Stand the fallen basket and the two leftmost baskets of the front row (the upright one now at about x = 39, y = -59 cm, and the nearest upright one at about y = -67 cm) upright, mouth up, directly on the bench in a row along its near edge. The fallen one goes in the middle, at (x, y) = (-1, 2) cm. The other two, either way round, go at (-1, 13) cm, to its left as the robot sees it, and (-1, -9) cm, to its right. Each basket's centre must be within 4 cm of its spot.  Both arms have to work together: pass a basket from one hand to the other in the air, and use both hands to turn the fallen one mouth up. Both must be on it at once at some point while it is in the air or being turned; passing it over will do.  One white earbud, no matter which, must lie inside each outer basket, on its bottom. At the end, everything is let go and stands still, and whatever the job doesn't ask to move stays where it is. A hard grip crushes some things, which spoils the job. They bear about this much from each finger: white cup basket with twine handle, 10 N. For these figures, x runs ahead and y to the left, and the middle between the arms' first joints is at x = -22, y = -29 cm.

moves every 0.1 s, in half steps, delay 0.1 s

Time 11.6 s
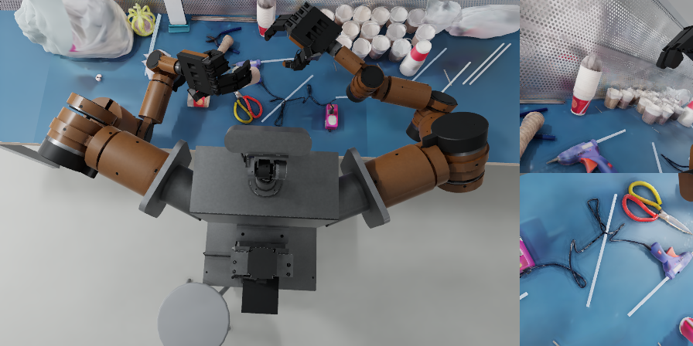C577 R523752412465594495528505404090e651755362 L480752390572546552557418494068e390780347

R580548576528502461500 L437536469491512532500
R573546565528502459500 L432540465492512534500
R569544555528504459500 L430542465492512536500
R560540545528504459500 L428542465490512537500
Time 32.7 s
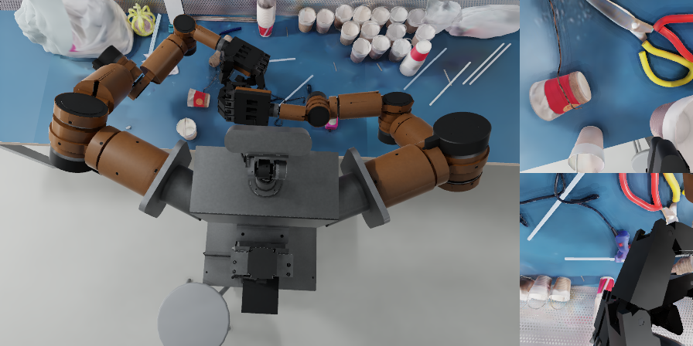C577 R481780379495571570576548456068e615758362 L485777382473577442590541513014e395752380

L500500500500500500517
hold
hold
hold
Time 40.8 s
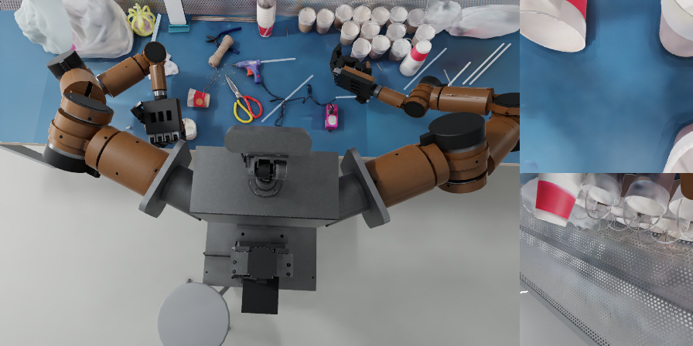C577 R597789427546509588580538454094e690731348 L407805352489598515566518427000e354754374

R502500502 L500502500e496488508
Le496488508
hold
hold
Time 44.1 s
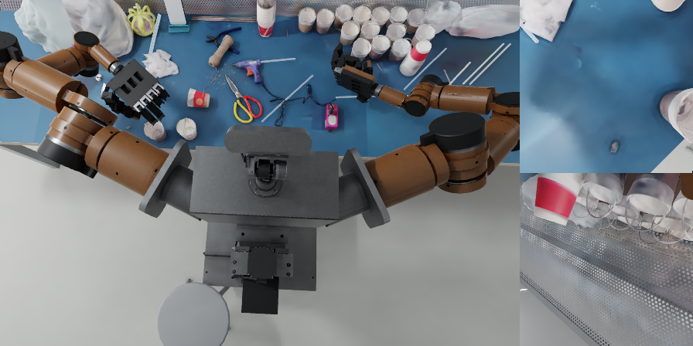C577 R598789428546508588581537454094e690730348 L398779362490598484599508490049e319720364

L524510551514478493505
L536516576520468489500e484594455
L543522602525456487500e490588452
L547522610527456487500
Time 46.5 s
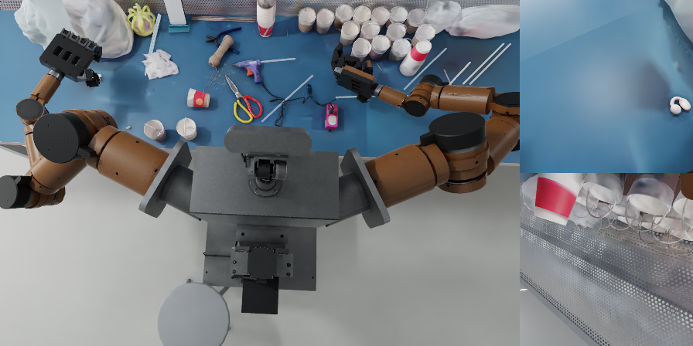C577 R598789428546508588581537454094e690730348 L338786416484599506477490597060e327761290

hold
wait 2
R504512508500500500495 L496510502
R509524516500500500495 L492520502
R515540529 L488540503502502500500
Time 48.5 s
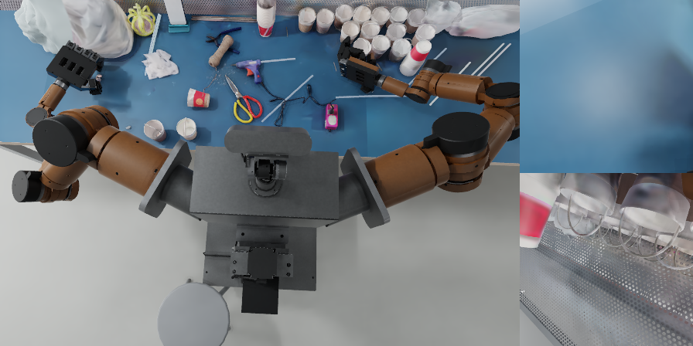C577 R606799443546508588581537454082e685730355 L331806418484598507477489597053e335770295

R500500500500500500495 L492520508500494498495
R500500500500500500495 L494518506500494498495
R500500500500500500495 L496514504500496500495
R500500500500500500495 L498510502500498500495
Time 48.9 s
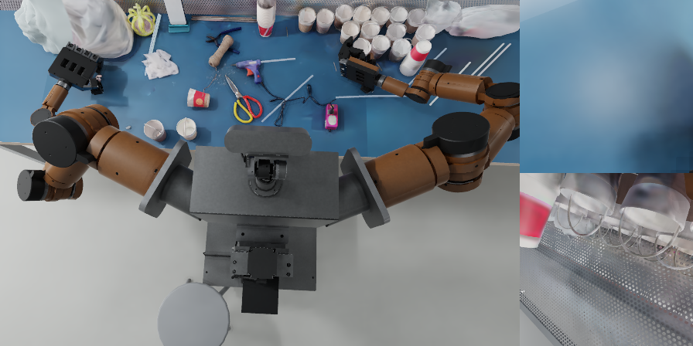C577 R606799443546508588581537454072e685730355 L329810420484599506473490596044e337772297

R500500500500500500495 L500508500500500500495
L500506500500500500495
L500504500500500500495
L500504500500500500495
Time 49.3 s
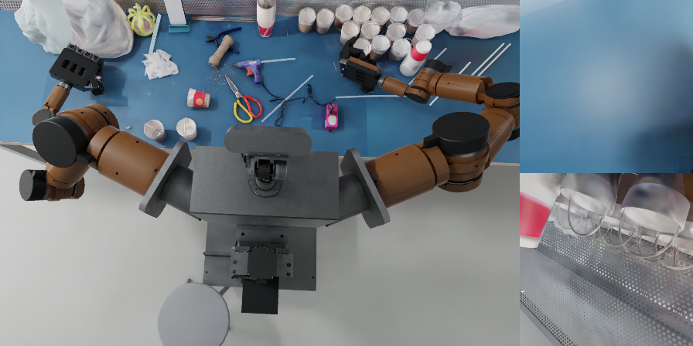C577 R606799443546508588581537454066e685730355 L329812420484599506472490596035e338772297

R496492490 L500504500500500500495
R491482480 L500504500500500500495
R480462459 L500504500500500500495
R469444439 L500504500500500500495
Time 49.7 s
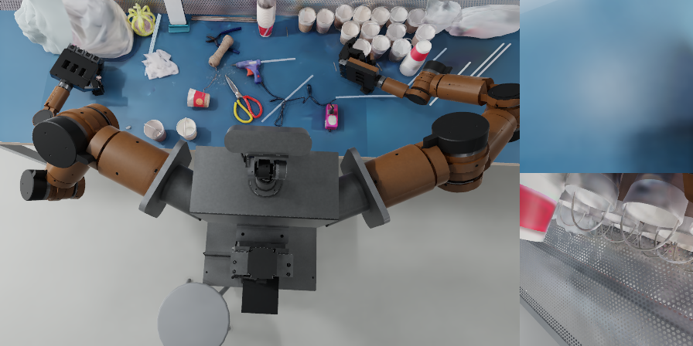C577 R604796439546508588581537454066e686729353 L329812420484599506473490596026e338773297

R445442438494496510500 L500502500500500500495
R423444443489494519500 L500502500500500500495
R404446454487492523500 L500502500500500500495
R390454461483488529500 L500500500500500500495
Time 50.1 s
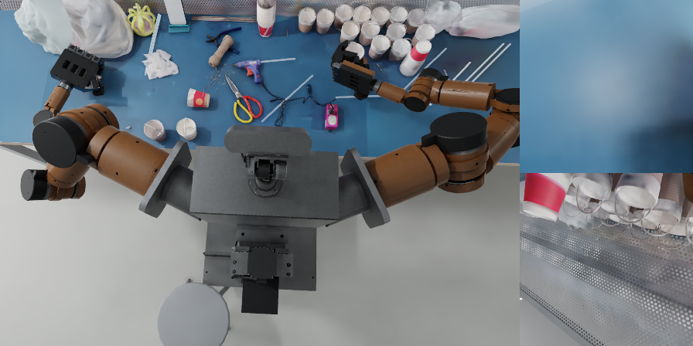C577 R590784427543516589579542455066e688729350 L329813420484599506472490596017e338773297

R384456463483488531500 L500500500500500500495
R384458463483488529500e461544522 L500500500500500500495
R382468457483488525500e453556518 L500500500500500500495
R384472455487488521500
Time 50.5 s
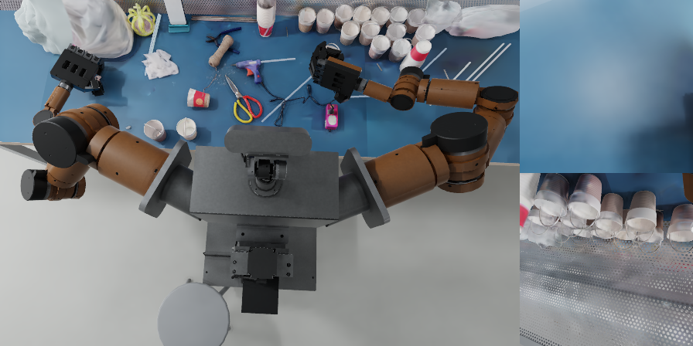C577 R566775419529536589572552455066e681737355 L329813420484599506472490596004e338773297

R382484449485488519500 L500496500
R382492449487490515500 L500494500
R383500445486490511500 L500488498498502500500
R383506441486488509500 L500480494496504500500
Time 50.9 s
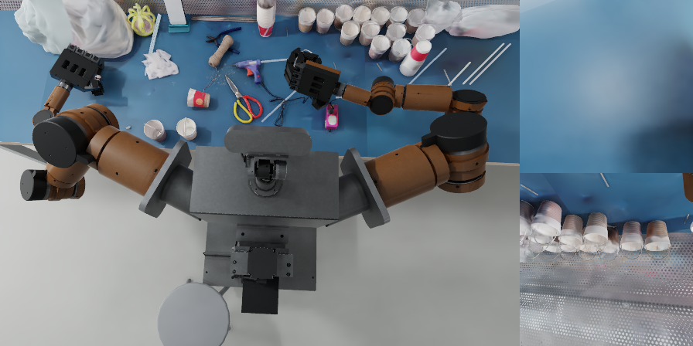C577 R540772409517547587570556456066e665749359 L329812420485599506473490596001e337772297

R385512439488488507500 L498470490494510498509
R385514439490488504500e404540502 L497462486494514496500
R385518437490488502500e400532503 L497458484492516498500
R387520437490490500500 L497456484490516498509
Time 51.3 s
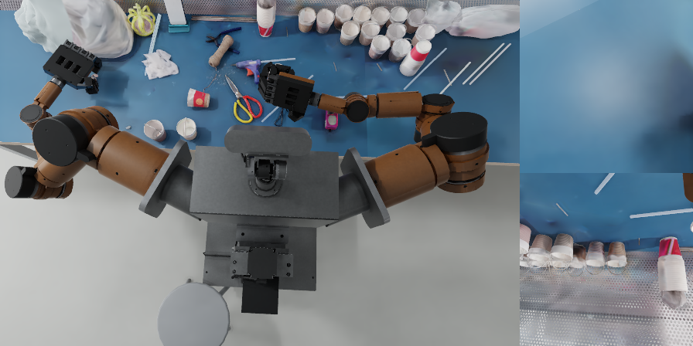C577 R516774396508555583571556457066e646758360 L329805417487599502480495598003e329766297

R389520437490490500500 L497464488492512498500
R387518437490488500500 L498474492496508498500
R399516447492490500500 L498488496
R412514452494492500500
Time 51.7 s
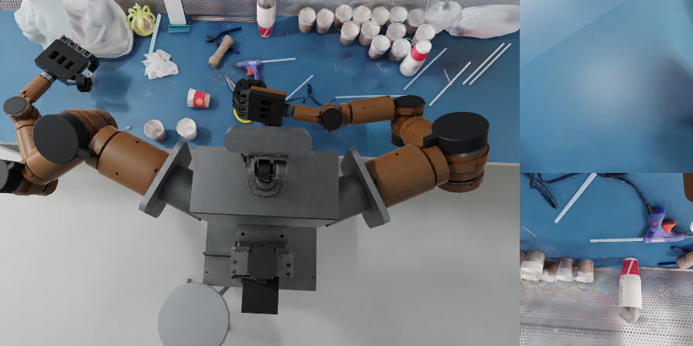C577 R492779383502561579574552458066e625761360 L329798415489599499488500599004e321759298

R440508467496494500500
R463504480
R484502491
R496500496
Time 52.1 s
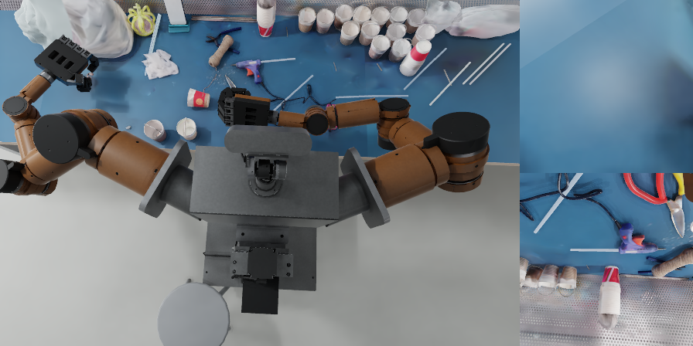C577 R481781377499563578576551460066e614761358 L329798415489599499488500599004e321759299

hold
hold
L514498499498504500500
L526496497496508498500
L556494493490516496500
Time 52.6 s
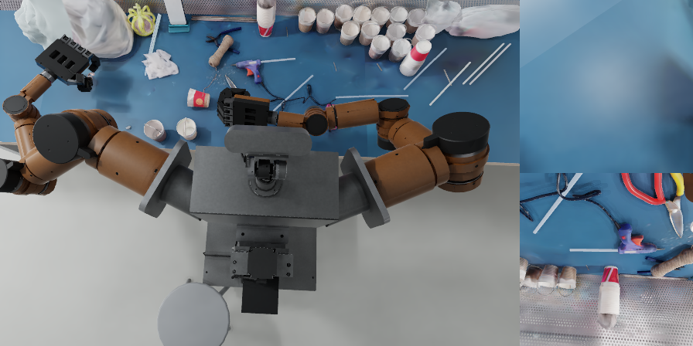C577 R481781377499563578576551460066e614761358 L330798415489599498490501600004e320758299

L584492492486524495500
L604492489484530493500
L618490487482532491500
L622488486482534493500e485492565
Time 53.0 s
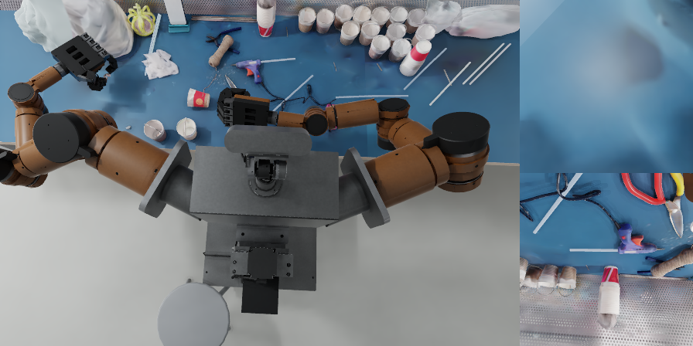C577 R481781377499563578576551460066e614761358 L350796413494599488509513599004e315754306

L622488488482534493500e491498576
L622486492484534491500
L622488488484534491500
L624486488482534491500
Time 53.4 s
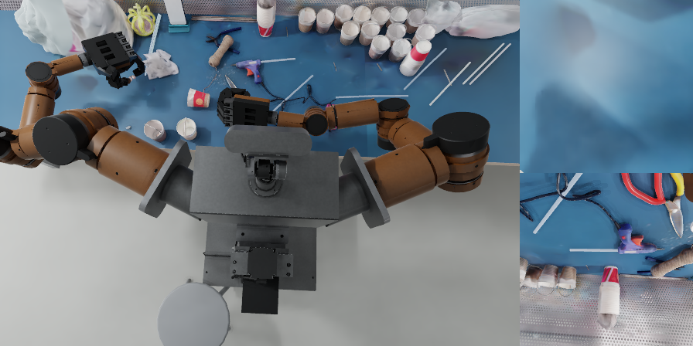C577 R481781377499563578576551460066e614761358 L377794410496597475535525590004e313751323

L624484488482534491500
L622484486484532493500e529490605
L622482486484532493500e545494604
L624476490484530491500
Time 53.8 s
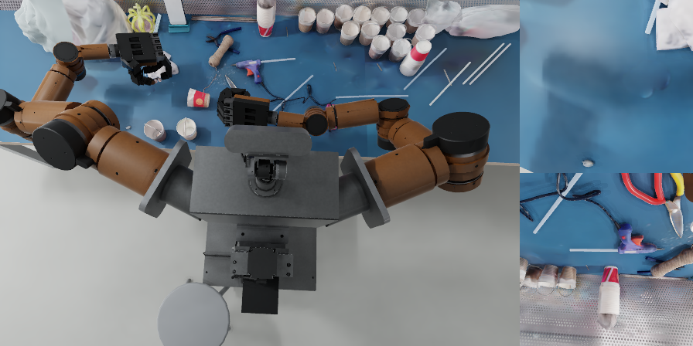C577 R481781377499563578576551460066e614761358 L403791406494592462558534574004e317748345

L624476486484530491500
L623472484486530491500
L625468484486528491500
L625466484488526491500
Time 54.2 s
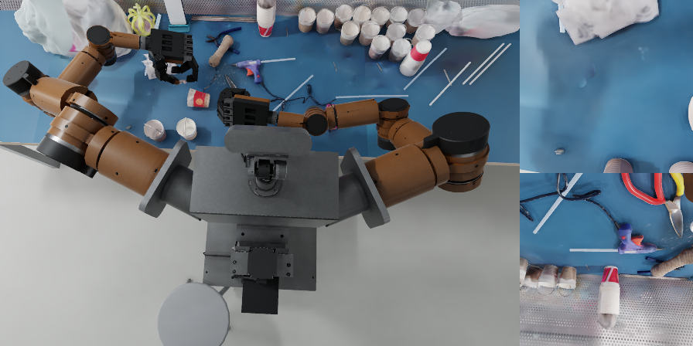C577 R481781377499563578576551460066e614761358 L429787402490587452574539555004e333748365

L625464482488526493500
L623462476488524493500
L623458474488520493500
L619458473488518495500
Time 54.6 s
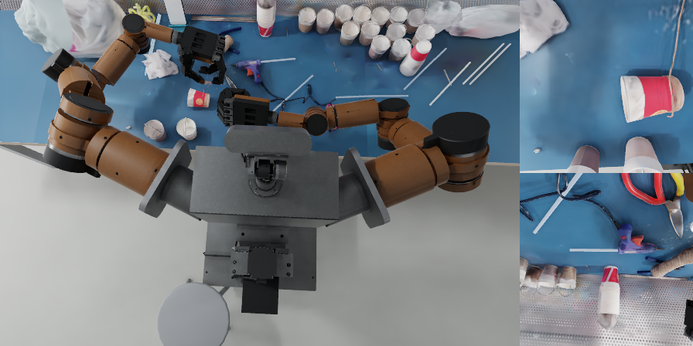C577 R481781377499563578576551460066e614761358 L455780397485582445584540536004e359751378

L617456471490520494500
L609458471492518494500e627484518
L603462471492516494500e623478508
L573480473492512496500
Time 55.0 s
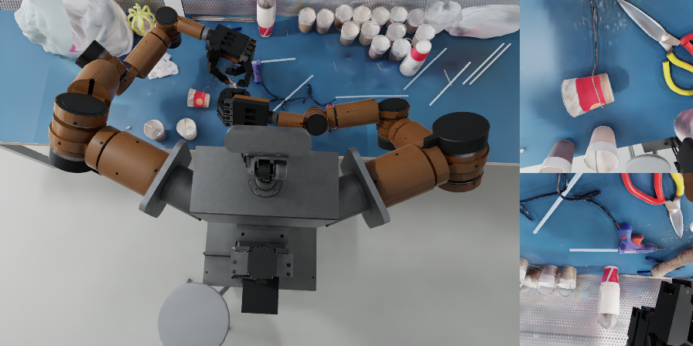C577 R481781377499563578576551460066e614761358 L479772391480578441590539521004e383749383

L545498472494508498500
L513524469
L490540466
L487536475
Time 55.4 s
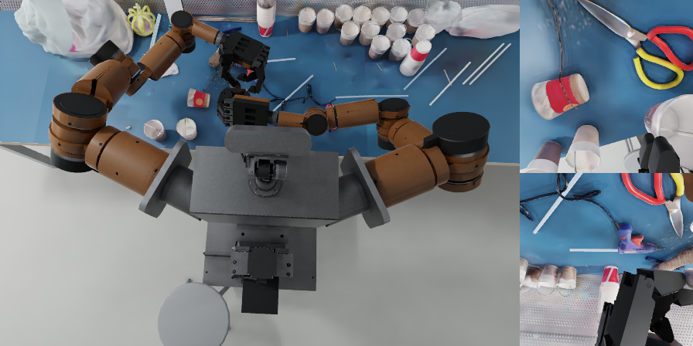C577 R481781377499563578576551460066e614761358 L486773385478577440591538516004e393749382

L491526482
L496512492
L498504498
hold
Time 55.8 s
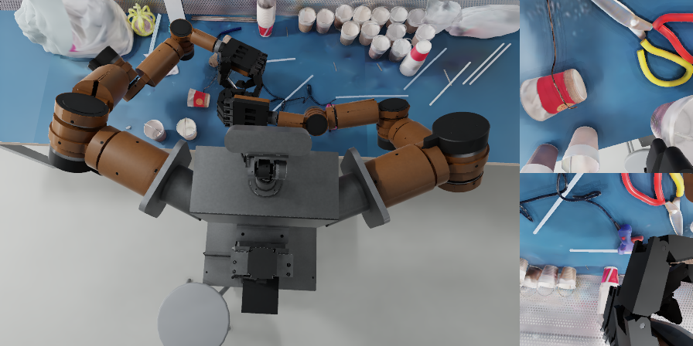C577 R481781377499563578576551460066e614761358 L485778382478577439591538516004e390753380

hold
L500500500500500500539
L500500500500500500539
L500500500500500500513
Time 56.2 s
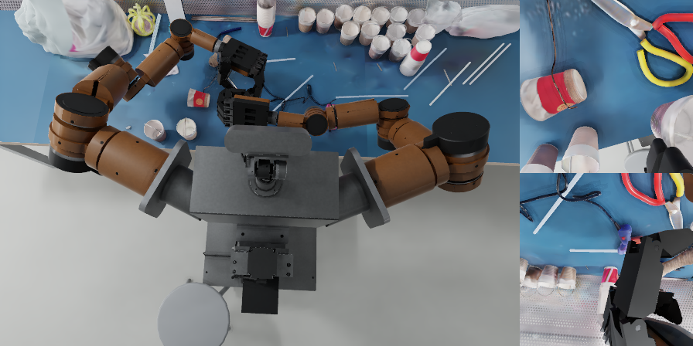C577 R481781377499563578576551460066e614761358 L485778382478577439591538516036e390753380

hold
hold
hold
L502494504
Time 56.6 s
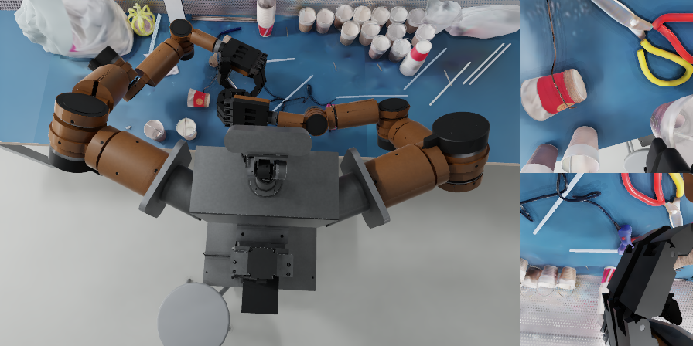C577 R481781377499563578576551460066e614761358 L485778382478577439591538516043e390753380

L504486510
L503478520504498500500
L499472526508496500500
Re500492508 L479478531518492499500
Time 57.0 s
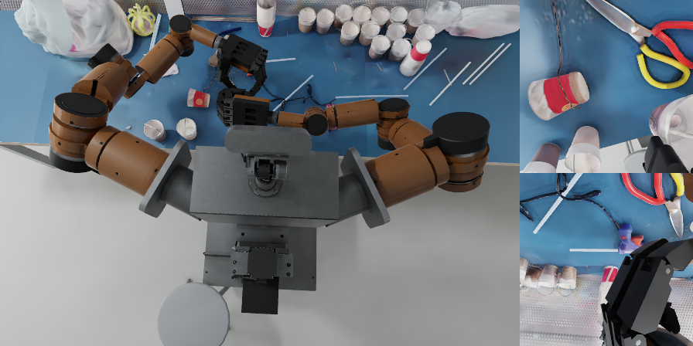C577 R481781377499563578576551460066e614761358 L485774385479578441591538517043e389751381

Re500492508 L464486534528488499500
L440488535534486498500
L424484536536484498500
R494496504504496500500 L409484528532490497500
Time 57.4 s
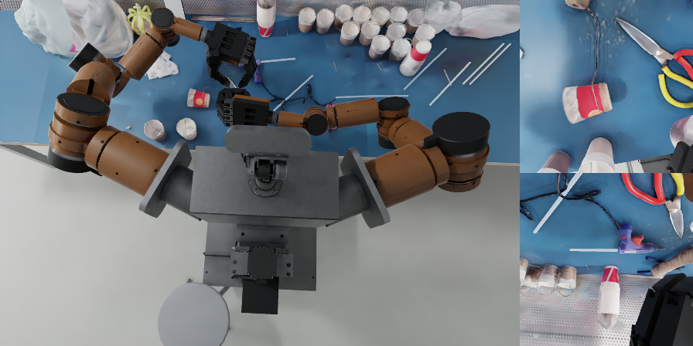C577 R481781377499563578576551460066e613760359 L475770392485589457589531533043e373751382

R486492509508492500500 L401482521528496495500
R473486521520484499500 L401482517522498497500
R459480528528476499500 L402484512518500497500e423496474
R455484518540470494500 L418486508514500495500e439500473
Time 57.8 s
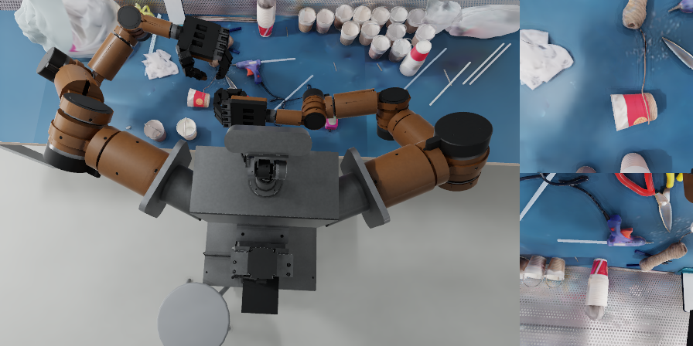C577 R476779378491557582579554471066e611752364 L455766397490596475589520541043e352749378

R456492500546468492500 L434490507512500497500
R460508462545470488500e460478494 L456494504508500500500
R463516432545474488500 L474496503
R470524411540478488500 L488498501
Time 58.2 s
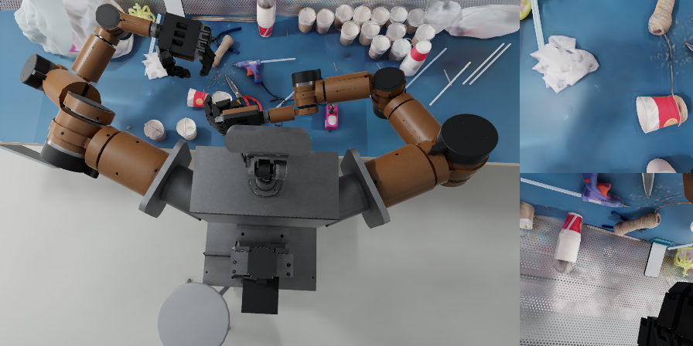C577 R467780374474529592585551508066e601738370 L443763398492598482589515542043e343748374

R476530405537482486500
R485548431524488491500
R492562460512494495500 L500500500
R497564482504498496500
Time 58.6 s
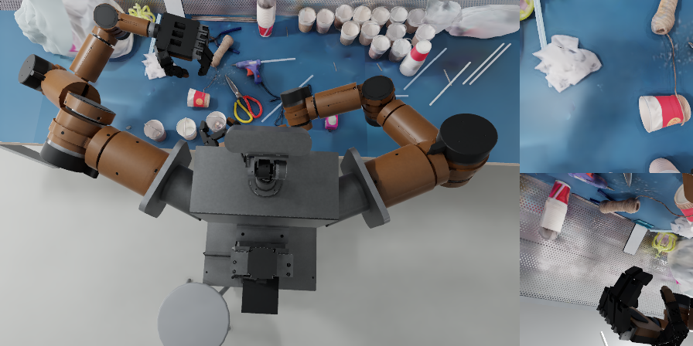C577 R463788359465510593587541528066e594741365 L442763398492598482589515542043e342748374

R500560494
R502540500
R502524498
R500512500
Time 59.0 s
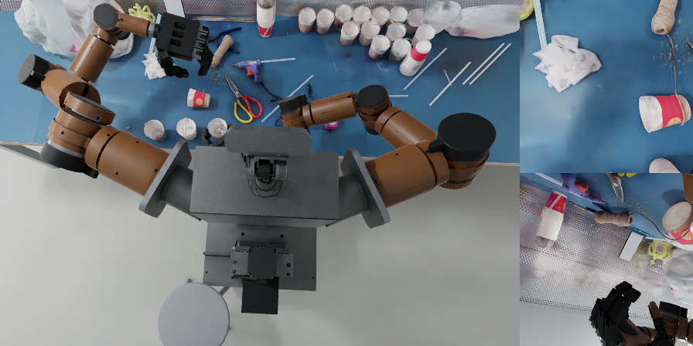C577 R462798357465509593587539529066e592746360 L442763398492598482589515542043e342748374

R500504500
Re504506498
hold
hold
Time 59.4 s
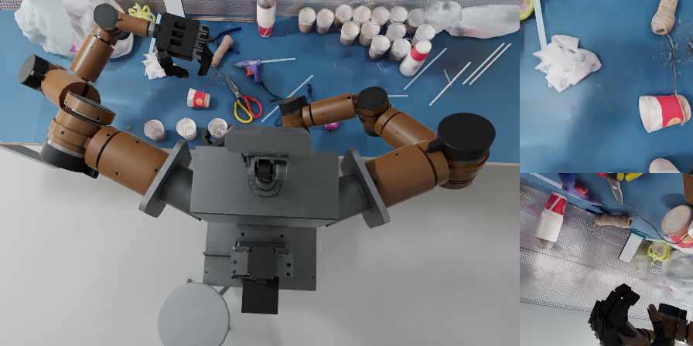C577 R462799357465509593587539529065e592747359 L442763398492598482589515542043e342748374

hold
hold
hold
hold
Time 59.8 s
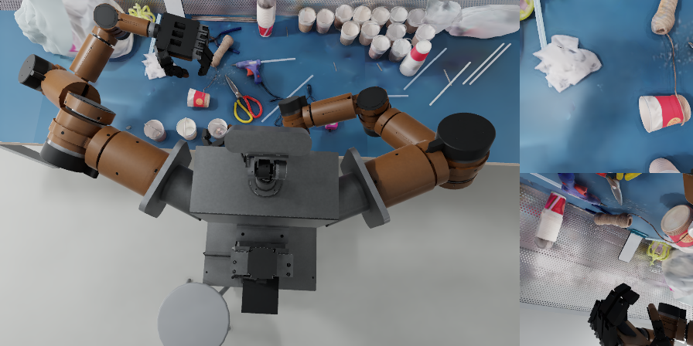C577 R462799357465509593587539529065e592747359 L442763398492598482589515542043e342748374

hold
R500500500500500500524
R500500500500500500524
R500500500500500500508
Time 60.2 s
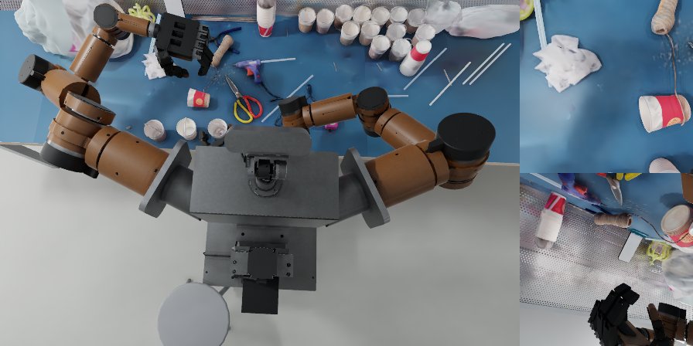C577 R462799357465509593587539529085e592747359 L442763398492598482589515542043e342748374

hold
R505500488
R509498478
R518496451
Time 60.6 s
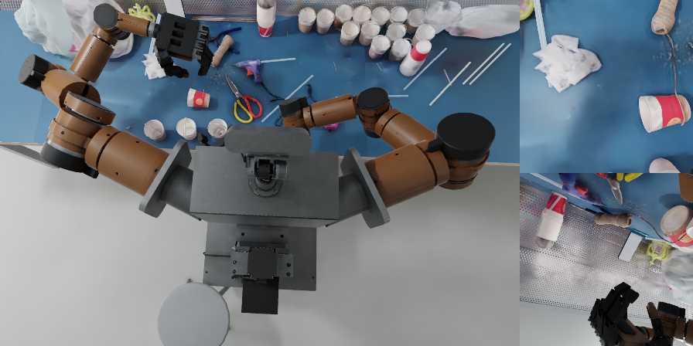C577 R463799355465509593587539529090e594749359 L442763398492598482589515542043e342748374

R527492429
R529480425
R527470429
R518474453
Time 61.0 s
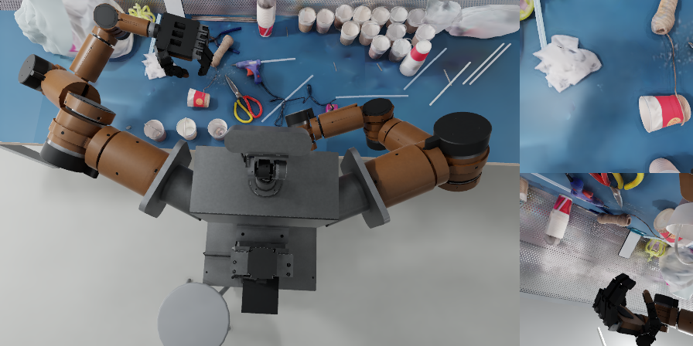C577 R468795341465509593587539529089e600758354 L442763398492598482589515542043e342748374

R511480473
R503490488
hold
hold
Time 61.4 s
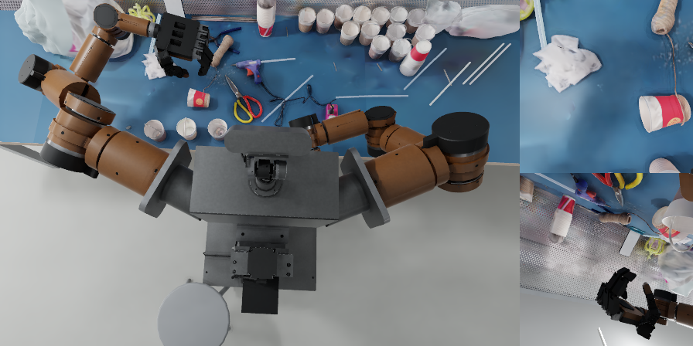C577 R470792336465510593587539529089e603762351 L442763398492598482589515542043e342748374

hold
hold
hold
hold
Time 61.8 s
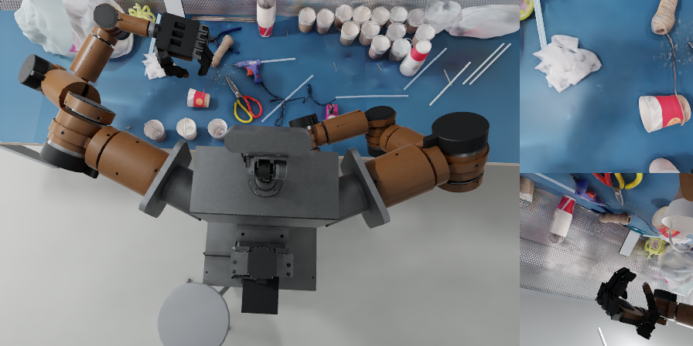C577 R470792336465510593587539529089e603762351 L442763398492598482589515542043e342748374

hold
hold
hold
hold
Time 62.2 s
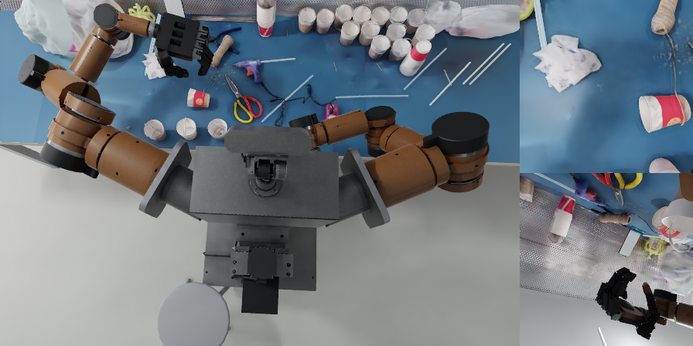C577 R470792336465510593587539529089e603762351 L442763398492598482589515542043e342748374

hold
hold
hold
hold
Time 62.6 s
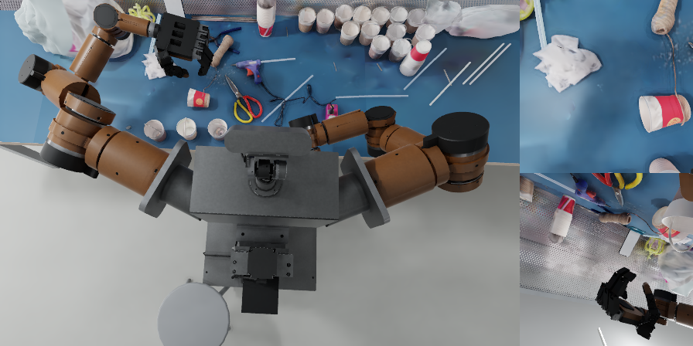C577 R470792336465510593587539529089e603762351 L442763398492598482589515542043e342748374

done
